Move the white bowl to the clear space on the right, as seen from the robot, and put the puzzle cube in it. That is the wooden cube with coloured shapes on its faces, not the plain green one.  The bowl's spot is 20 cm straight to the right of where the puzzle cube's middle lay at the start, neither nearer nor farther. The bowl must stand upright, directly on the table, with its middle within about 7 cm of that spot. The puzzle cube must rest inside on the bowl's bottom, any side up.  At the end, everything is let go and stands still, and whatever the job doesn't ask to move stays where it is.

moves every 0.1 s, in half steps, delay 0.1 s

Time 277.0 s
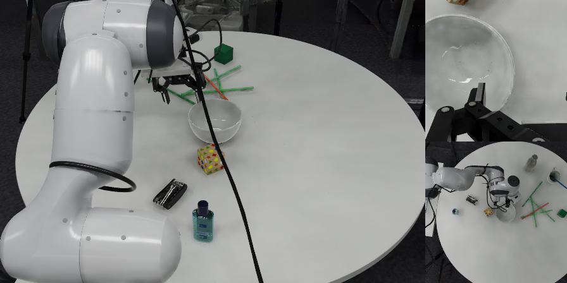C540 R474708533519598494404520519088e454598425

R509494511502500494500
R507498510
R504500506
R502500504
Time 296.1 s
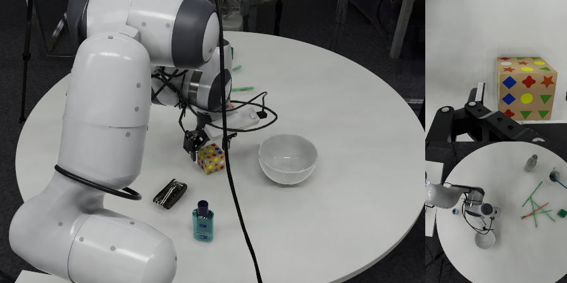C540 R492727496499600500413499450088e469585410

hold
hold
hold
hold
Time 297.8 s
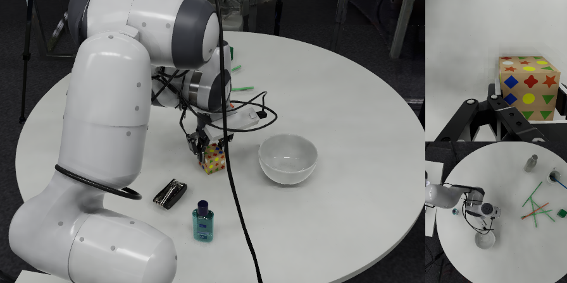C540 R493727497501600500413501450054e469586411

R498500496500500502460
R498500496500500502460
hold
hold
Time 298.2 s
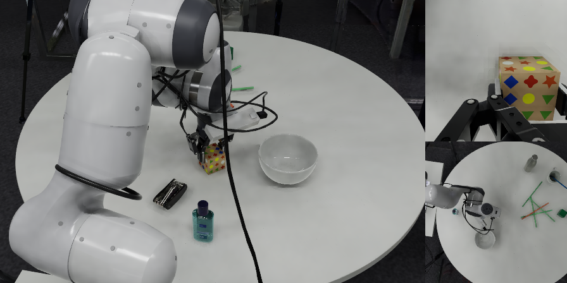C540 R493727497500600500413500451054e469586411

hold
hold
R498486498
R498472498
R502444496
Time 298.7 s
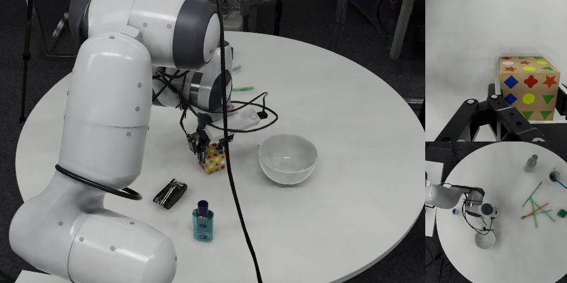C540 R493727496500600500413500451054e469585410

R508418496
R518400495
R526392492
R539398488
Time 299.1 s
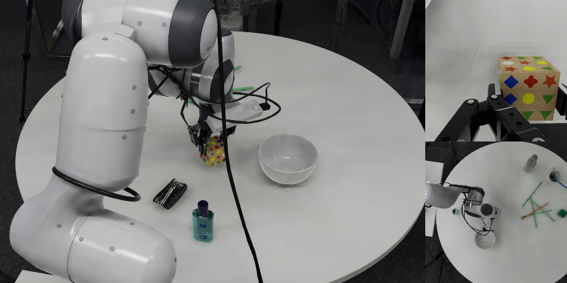C540 R494718496499600500413500451054e468582406

R549408487
R561424484
R571436486
R581450487
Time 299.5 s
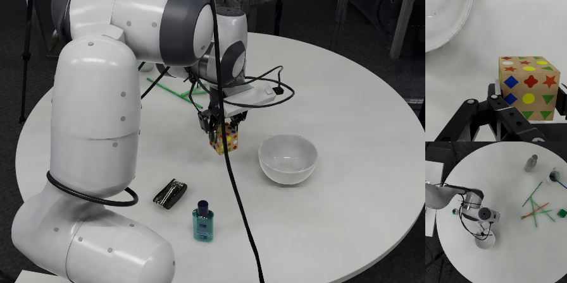C540 R502706493500600501413500451054e467578400

R588460491
R590468492
R590474492
R592480494
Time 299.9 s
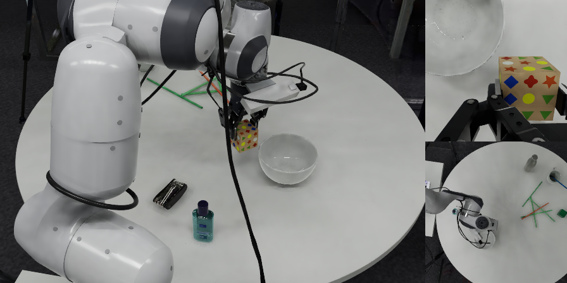C540 R514702490500600501413500451054e469577397

R592488496
R568494506
R563498508
R559500510
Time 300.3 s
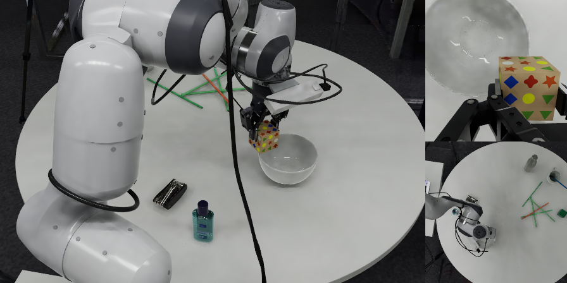C540 R526700486500600501413500451054e472577396

R559500510
R549500511
R545500511
R539500512
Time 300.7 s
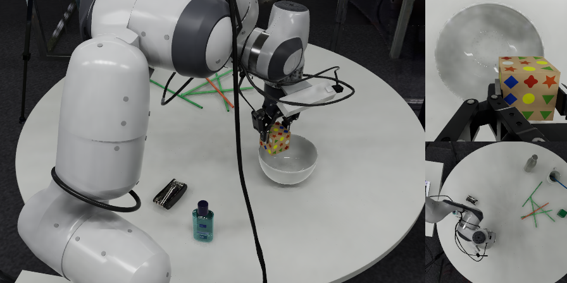C540 R532700485500600501413500450054e475579397

R537498512
R537498512
R535498512
R533498512
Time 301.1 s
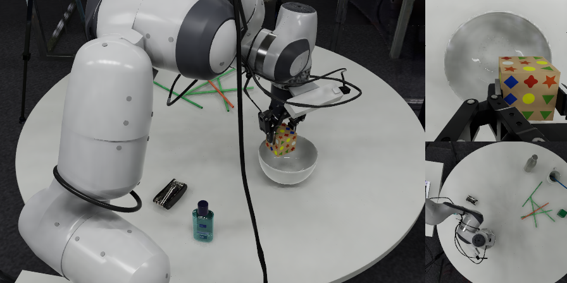C540 R536701484500600501413500450054e476579398

R533498512
R531498512
R525496514
R521496515
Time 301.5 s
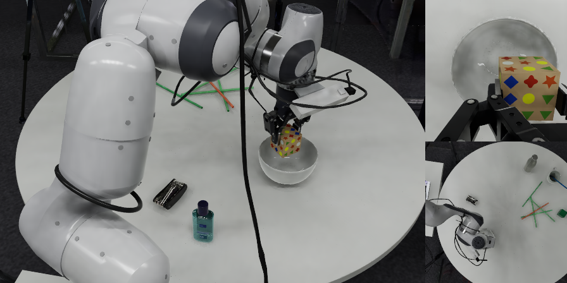C540 R539701484500600501413500450054e477580398

R517496515
R515496515
R513496513
R513496513
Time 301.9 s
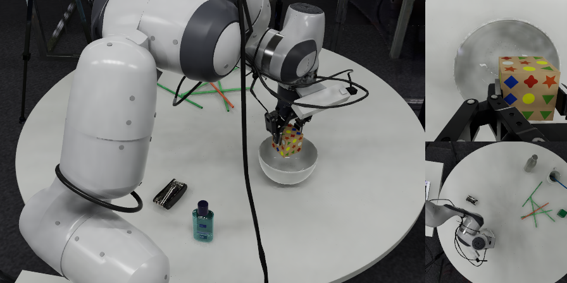C540 R540701484500600501413500450054e478581399

R513498513
R509500509
R502502508
R498502504
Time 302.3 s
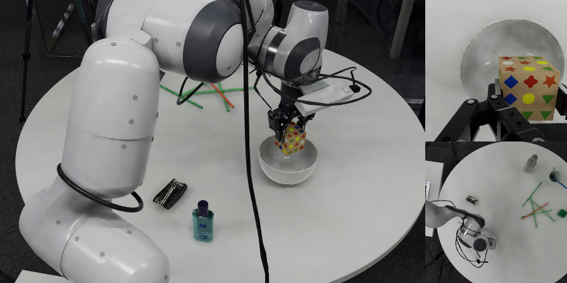C540 R541701485499600500413500451054e479581400

hold
hold
R498498498
R500496496
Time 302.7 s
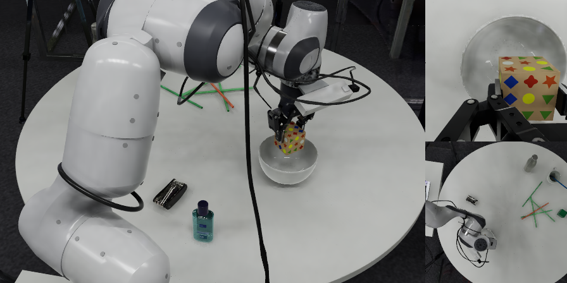C540 R541701486499600500413500450054e479582400

R500496496
R500498496
R498496498
R498496498
R498498498
R500526500
R502556504
R502582508
R505574510
R507576512
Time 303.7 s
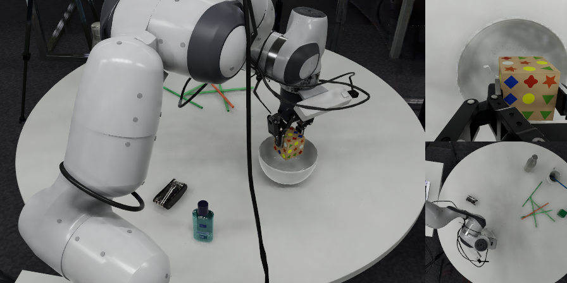C540 R541706485499600499413498450054e480584402

R507566512
R509560513
R509554513
R507548514
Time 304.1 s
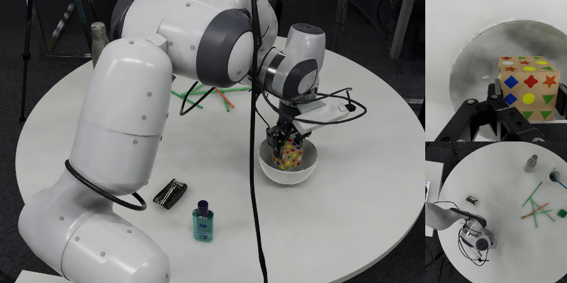C540 R541715485498600498413498450054e483587405

R507542514
R507536514
R509532513
R509530513
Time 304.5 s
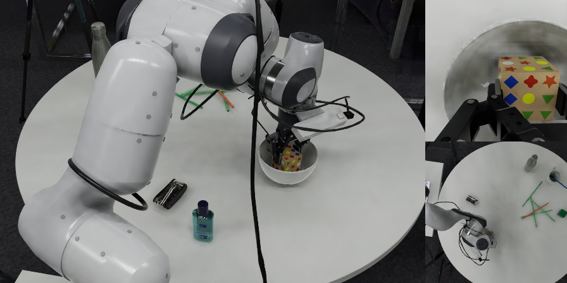C540 R541720486498600498413498450054e484589407

R509530513
R509528513
R509524513
R509518513
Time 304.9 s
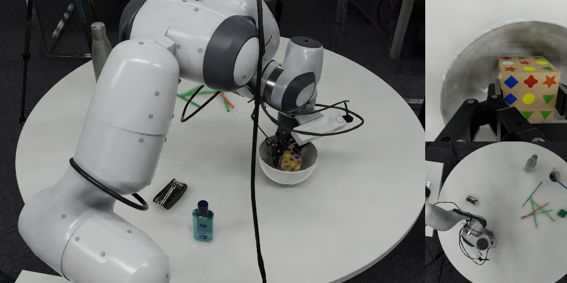C540 R541722485498600498413498450054e485590408

R509514513
R509512513
R507512512
R504510508
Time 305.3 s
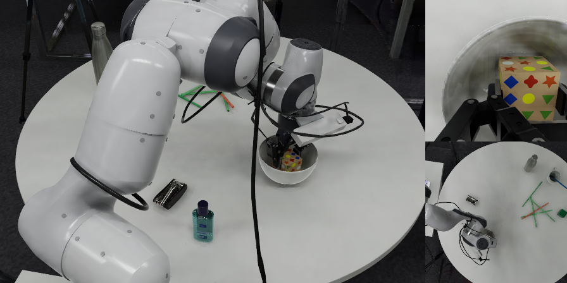C540 R542723486499600500413499450054e485591408

R502506504
hold
hold
hold
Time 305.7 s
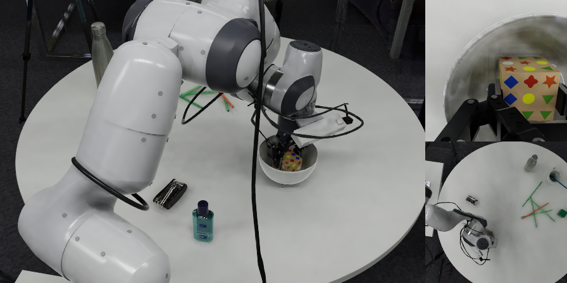C540 R542724487499600500413500450054e485592409

R500498498500500498518
R500498498500500498518
R500490498500500498518
R500482498498500498513
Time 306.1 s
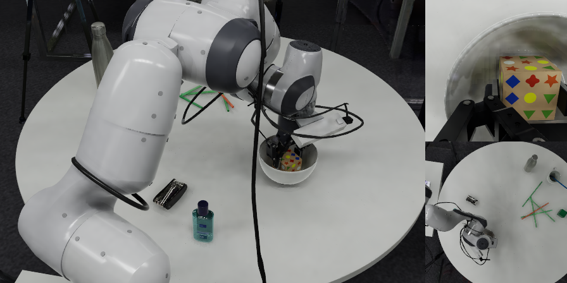C540 R542724488500600501413500450064e485592409

R498456496
R498430492
R495408486
R491394479
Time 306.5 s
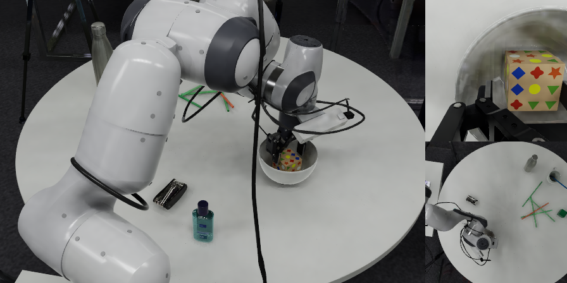C540 R543720489501600502413502450073e485590408

R488390471
R486392465494500502500
R485398457494500502500
R483404451494500502500
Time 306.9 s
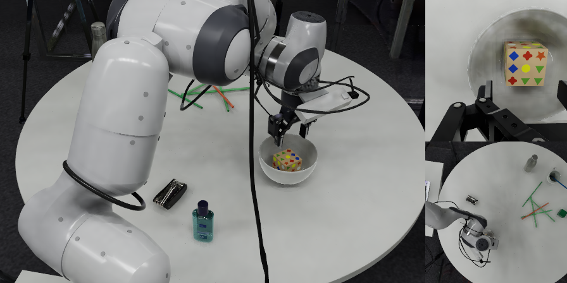C540 R543706490501600503413502450073e481585403

R483432453494500502500
R483458457494500504500
R484480461494500504500
R486492465494500504500
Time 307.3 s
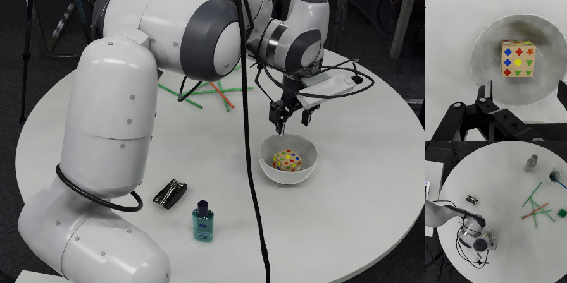C540 R543696488502600502413503450073e478581399

R486496469494500504500
R486494471494498504500
R488490475
R491490483
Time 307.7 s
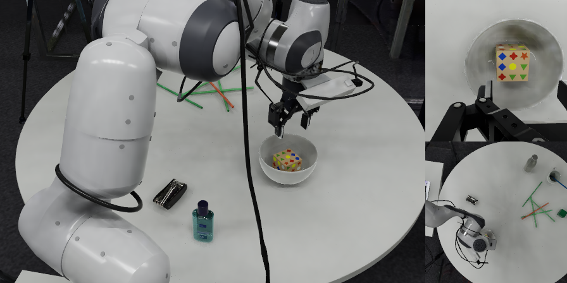C540 R542697485500600500413500451073e478580399

R493492490
R496496496
hold
R500502502
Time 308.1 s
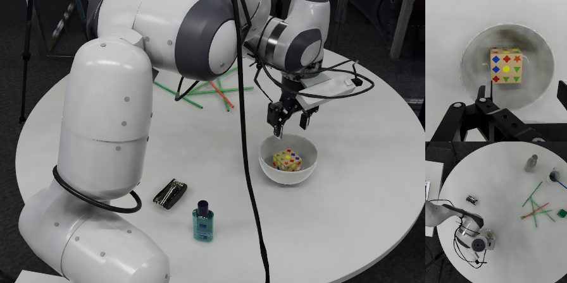C540 R541695483500600500413499450073e477579397

R502504504
R504502504
R504502504
R504502504
R504502504
R504502504
R502502504
R502502504
R502502504
R502502504
R502502504
R502502504
R502502504
R502502504
R502502504
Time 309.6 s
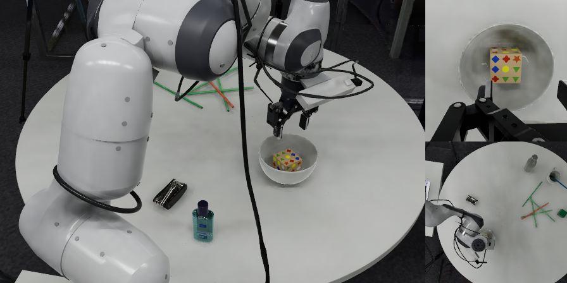C540 R541695483499600500414499450073e477579397

hold
hold
hold
hold
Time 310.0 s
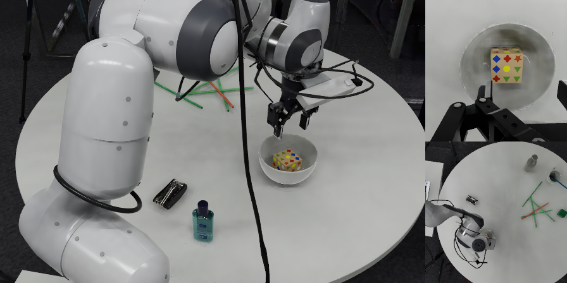C540 R541696483499600500414499450073e477579397

done
